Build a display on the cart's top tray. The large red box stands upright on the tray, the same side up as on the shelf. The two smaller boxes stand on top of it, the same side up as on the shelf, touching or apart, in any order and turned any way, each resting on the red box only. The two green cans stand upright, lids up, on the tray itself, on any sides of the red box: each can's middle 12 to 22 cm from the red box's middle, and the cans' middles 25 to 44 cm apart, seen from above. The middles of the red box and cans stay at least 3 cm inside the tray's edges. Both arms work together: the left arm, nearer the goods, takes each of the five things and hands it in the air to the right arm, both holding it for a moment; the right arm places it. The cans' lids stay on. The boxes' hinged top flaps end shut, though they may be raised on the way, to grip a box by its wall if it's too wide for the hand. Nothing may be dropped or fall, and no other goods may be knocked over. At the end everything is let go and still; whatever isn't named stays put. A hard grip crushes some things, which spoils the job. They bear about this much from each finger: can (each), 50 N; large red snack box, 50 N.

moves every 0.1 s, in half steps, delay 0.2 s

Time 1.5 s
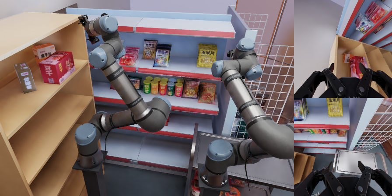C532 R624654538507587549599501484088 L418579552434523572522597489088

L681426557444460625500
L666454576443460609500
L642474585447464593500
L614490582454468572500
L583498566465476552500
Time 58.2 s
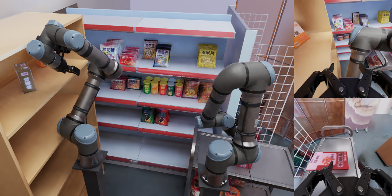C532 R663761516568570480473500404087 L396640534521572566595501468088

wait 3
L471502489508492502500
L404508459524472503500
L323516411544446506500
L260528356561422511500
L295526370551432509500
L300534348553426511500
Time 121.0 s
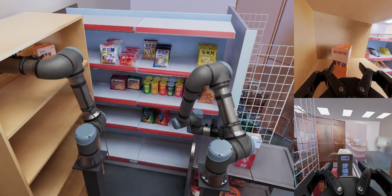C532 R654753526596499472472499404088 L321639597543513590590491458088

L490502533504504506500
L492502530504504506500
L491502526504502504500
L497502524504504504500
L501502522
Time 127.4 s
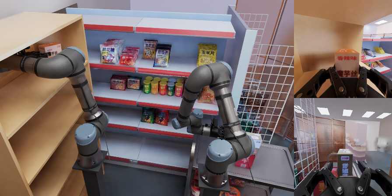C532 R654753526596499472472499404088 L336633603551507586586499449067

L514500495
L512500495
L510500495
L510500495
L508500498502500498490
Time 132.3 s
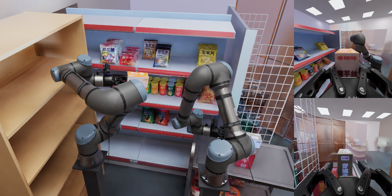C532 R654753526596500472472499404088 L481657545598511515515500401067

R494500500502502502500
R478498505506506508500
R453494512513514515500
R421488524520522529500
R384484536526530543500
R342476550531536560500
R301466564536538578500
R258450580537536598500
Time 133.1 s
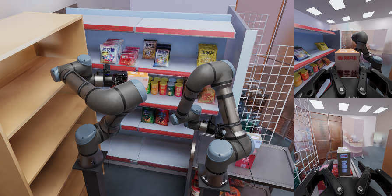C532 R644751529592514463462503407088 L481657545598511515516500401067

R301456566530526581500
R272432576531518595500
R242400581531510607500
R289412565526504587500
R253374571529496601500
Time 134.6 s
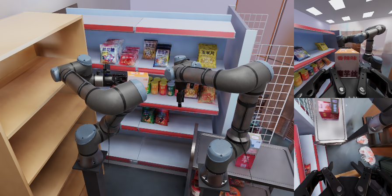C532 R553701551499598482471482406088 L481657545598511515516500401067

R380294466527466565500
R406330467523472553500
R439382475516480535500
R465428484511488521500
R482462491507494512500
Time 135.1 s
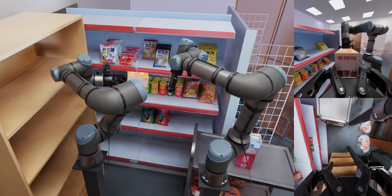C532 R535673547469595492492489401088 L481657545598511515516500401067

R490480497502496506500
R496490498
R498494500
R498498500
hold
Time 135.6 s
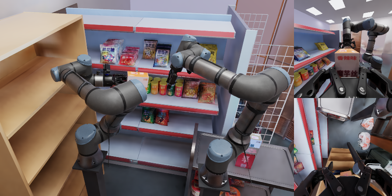C532 R533668546465593494495491400088 L481657545598511515516500401067

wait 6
R484486503502498500500
R438448511504492502500
R377400516508484504500
R317354515512474507500
R340374512510478505500
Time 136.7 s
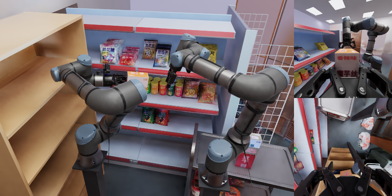C532 R529665547465593493497492400088 L481657545598511515516500401067

R318360501510474507500
R321366489510474507500
R343384484508478508500
R383416484506484506500
R427448488504490504500
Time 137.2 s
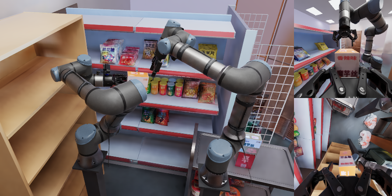C532 R503645548462592494510498401088 L481657545598511515515500401067

R462472492502494502500
R482486495
R490492497
R496496498
hold
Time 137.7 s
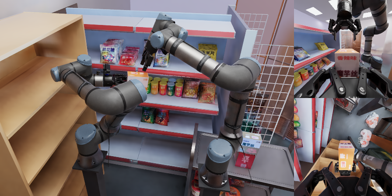C532 R494638547461592494514499401088 L481657545598511515515500401067

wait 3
R500512498500502500500
R498524496500506502500
R496536494500508502500
R496540492500508502500
R496534492500506502500
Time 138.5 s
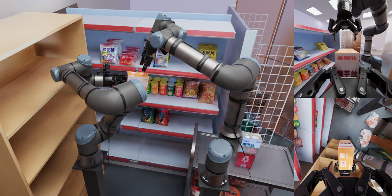C532 R493640546461592494514500401088 L481657545598511515515500401067

R494532494
R492532496
R490532497
R488530497
R488528499
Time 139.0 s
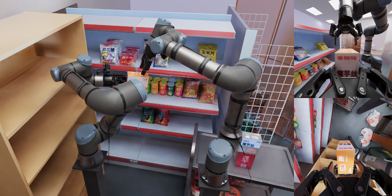C532 R492645545460592495512500401088 L481657545598511515515500401067

R490526499
R490522499
R492522498
R492520498
R492520498
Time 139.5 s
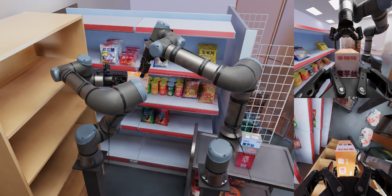C532 R491649545460591495511500401088 L481657545598511515515500401067

R494518498
R494516500
R494516500
R494514500
R494514500
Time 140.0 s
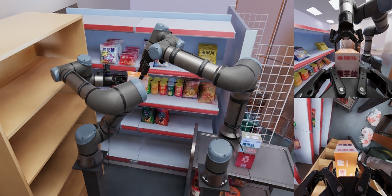C532 R490651545460591495511500401088 L481657545598511515515500401067

R496512500
R496512500
R496510500
R496510500
R496510500
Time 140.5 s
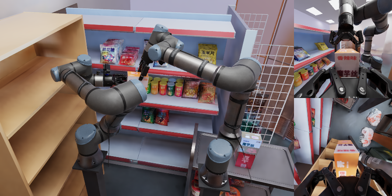C532 R489653545460591495511500401088 L481657545598511515515500401067

R496510500
R498510500
R498510500
R498510500
R496510498
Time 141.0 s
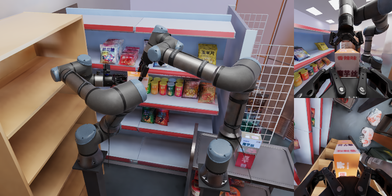C532 R488654545460591495511500401088 L481657545598511515515500401067

R496510498
R498508500
R498506500
R500504500500502500460
R500504500500502500460
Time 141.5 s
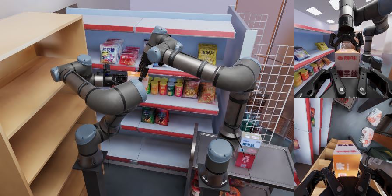C532 R488655545460591495511500401088 L481657545598511515515500401067

R500502500500502500460
hold
R500500500500500500460
R500498500500500500460
R500498500500500500460
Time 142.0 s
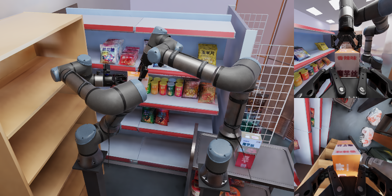C532 R488656545460591495511500401067 L481657545598511516516500401067

R500498500500500500460
hold
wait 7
L500500500500500502521
L500500500500500502521
L500500500500500502521
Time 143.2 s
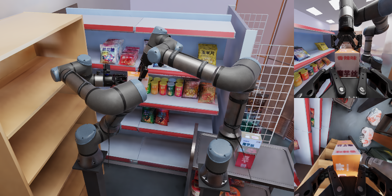C532 R488655545460592495511499401067 L481657545598511515516500401067

L500500500500500500521
L500500502500500500516
hold
hold
hold
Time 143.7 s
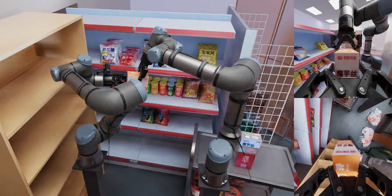C532 R488655545460591495511500401067 L481657545598511515515500401088

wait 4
L464474494
L427448488
L395424481
L373408478
L397424481
L427446486
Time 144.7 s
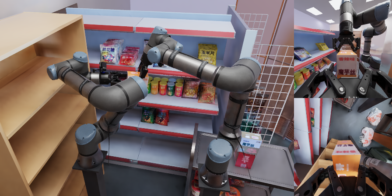C532 R488655545460591495511500401067 L472651544598512515516500401088

L459468490
L480484495
L492492496
L496496498
hold
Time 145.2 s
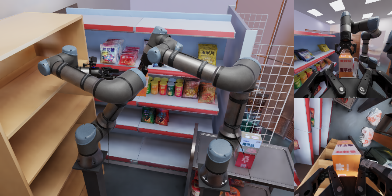C532 R488655545460591495511500401067 L463644542598511515515500401088

hold
L504502502
L504502502
L504502502
hold
hold
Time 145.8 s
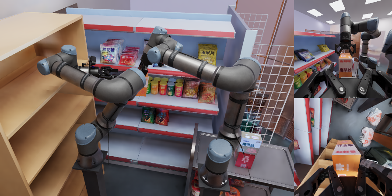C532 R488655545460592495511500401067 L463643542598511515515500401088

hold
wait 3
R506504504500504500490
R527514515498512498490
R558528529498528494490
R594548545496546492490
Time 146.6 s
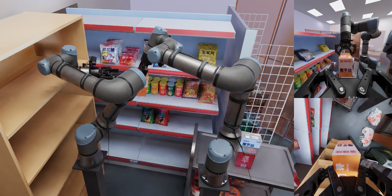C532 R488656545460592496510500401067 L464644542598511515515500401088

R635568559493566488490
R676586569493584488490
R712604571491600486490
R744618568491614486490
R695594548493592490490
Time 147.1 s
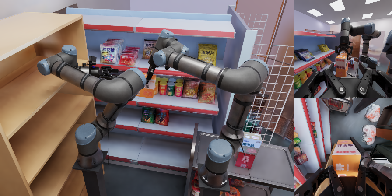C532 R506664553465594504480497402067 L463644542598511515515500401088

R712602537495598490490
R730608524495606490490
R685588517498584492490
R709600505498596494490
R724608493500602494490
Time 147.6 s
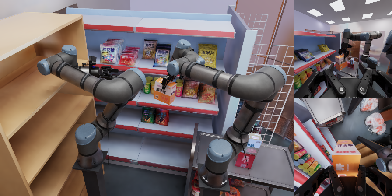C532 R539680560476596517432497426067 L463644542598511515515500401088

R747618479500612496490
R697596478502590496490
R699596466502592498490
R690594456504590498490
R690594446506590498490
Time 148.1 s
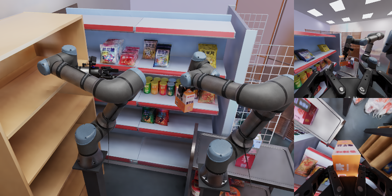C532 R571695558490596526405499468067 L463644542598511515515500401088

R677590443506586498490
R649578446506572498490
R612558456504554498490
R573538470504536500490
R541522482502520500490
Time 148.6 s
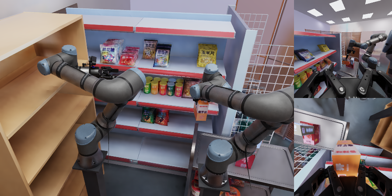C532 R597708551503595530401500510067 L463644542598511515515500401088

R522512491502510500490
R510506495
R504504498
R502504498
R502502500
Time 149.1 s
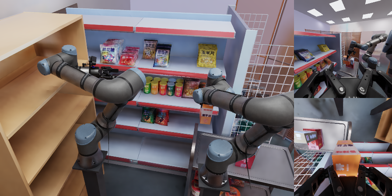C532 R602710549506595530402500519067 L463644542598511515515500401088

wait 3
R506502504498506500490
R525508511498518500490
R553518523496540502490
R592530537496564504490
R631546547494590504490
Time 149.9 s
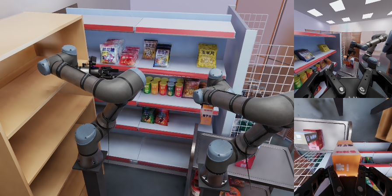C532 R604712549507595530403500523067 L463644542598511515515500401088

R671564549494612506490
R707582546494628506490
R736600534496642504490
R689582520496612504490
R703592506498616502490
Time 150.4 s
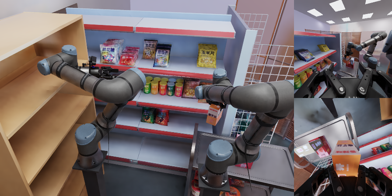C532 R627720556518596520428499569067 L463644542598511515515500401088

R710602487498616500490
R725614471498624498490
R679592471500598498490
R674594459500596498490
R660590452500586498490
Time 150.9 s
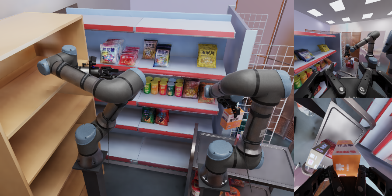C532 R658735555525597505482500598067 L463644542598511515515500401088

R644584449500578498490
R616570454500564498490
R578548466500544498490
R547530480500526498490
R526514491500514498490
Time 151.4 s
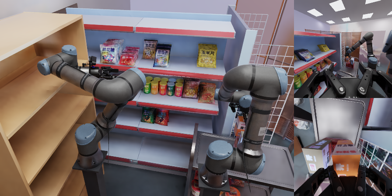C532 R679747548526596494521500598067 L463644542598511515515500401088

R512506497500506500490
R506502500
hold
hold
hold
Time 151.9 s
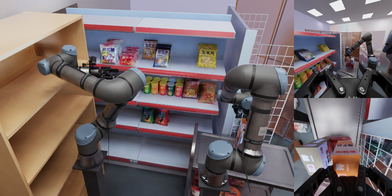C532 R682749547526596493527500596067 L463644542598511515515500401088

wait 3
R498502500
R498504500
R498506500
R498508500
R500510500
R500510500
R500510500
R500510500
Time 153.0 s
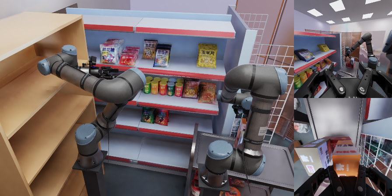C532 R682750547526596493527500596067 L463644542598511515515500401088

R500510500
R498510500
R498510500
R498508500500500498490
R500508500
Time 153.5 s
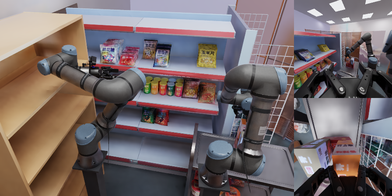C532 R682751547526596493527500596067 L463644542598511515515500401088

R500508500
R500510500
R500510500
R500510500
R500510500
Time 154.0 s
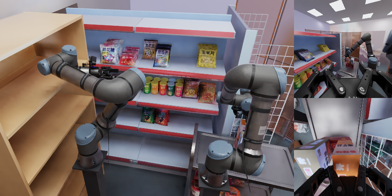C532 R682753548526596493527500596067 L463644542598511515515500401088

R500510500
R500508500
R500508498
R500508498
R500508498
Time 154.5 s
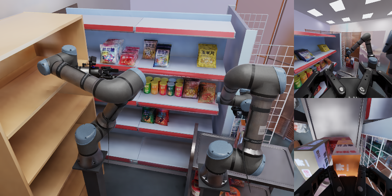C532 R682754548526596493527500596067 L463644542598511515515500401088

R500508498
R500508500
R500508500
R500508500
R500508500
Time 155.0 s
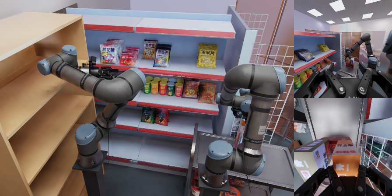C532 R682755548526596493527500596067 L463644542598511515515500401088

R500508498
R500510498
R500510498
R500510498
R500510500
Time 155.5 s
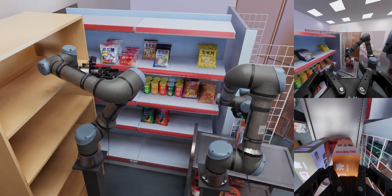C532 R682756548526596493527500596067 L463644542598511515515500401088

R500508500
R500510500
R500500500
hold
R500498498
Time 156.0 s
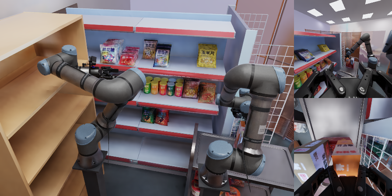C532 R682757548527596493527499596067 L463644542598511515515500401088

R498496498
R498494498
R498494498
R500494500500500500515
R500496500502500500515
R500496500502500500515
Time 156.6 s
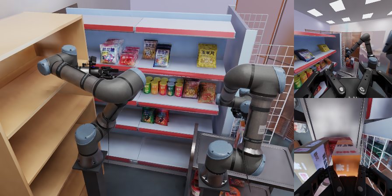C532 R682756548526596492527500596067 L463644542598511515515500401088

R500498500502500500515
R500498500500500500514
hold
hold
hold
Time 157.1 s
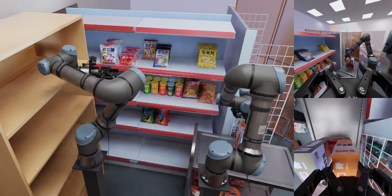C532 R682756548527596493527499596082 L463644542598511515515500401088

hold
hold
hold
hold
R492454502
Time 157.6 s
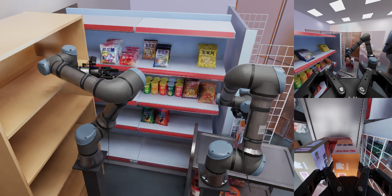C532 R682756548526596493527500596082 L463644542598511515515500401088

R482406505
R472360509502500500506
R467328512502500500506
R472360507502500500506
R478400505500500500506
R486442503
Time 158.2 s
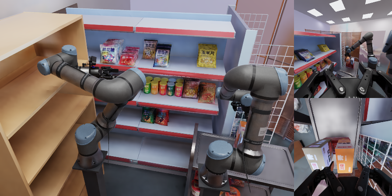C532 R679739549526596493527500596086 L463644542598511515515500401088

R492470500
R496486500
R498492500
R498496500
hold
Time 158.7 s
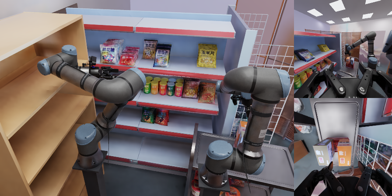C532 R677732549526596492527500596088 L463644542598511515515500401088

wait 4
L498498500
L492488502502498504500
L484472507502494508500
L475450513503490514500
L469430518503484520500
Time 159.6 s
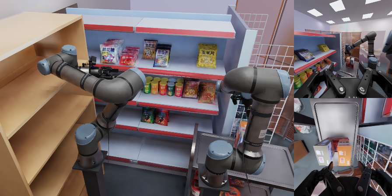C532 R677732549526596493527500596088 L463643542598512516516500401088

L465410520503480526500
L463392520504474532500
L465378518504470538500
L473368515502466542500
L485362515500462546500
